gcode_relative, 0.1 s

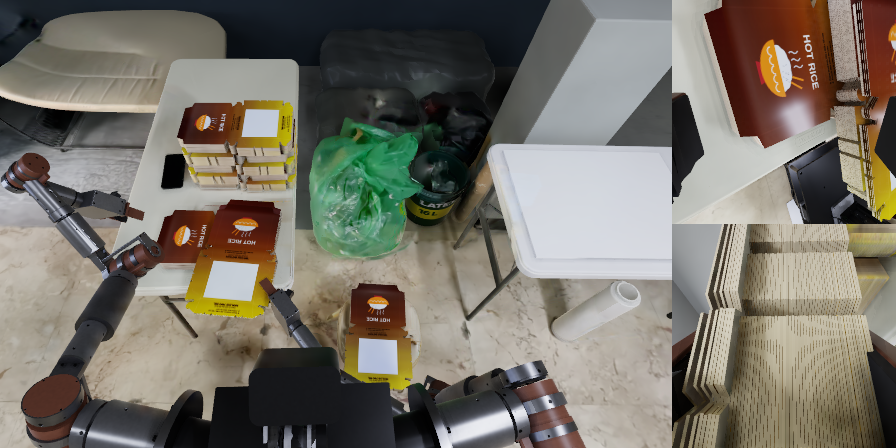R 397 133 84, 80 60 -2, -2 -1 -100, 46. L 574 524 208, 20 -54 -81, -25 -83 50, 72. Camera -89 -33 1169, 55 -4 -84, -3 -100 2

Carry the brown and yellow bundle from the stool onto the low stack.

T1 G91 G1 X-0.7 Y-0.2 Z-4.9 A0.0 B0.0 C0.0 S3.1
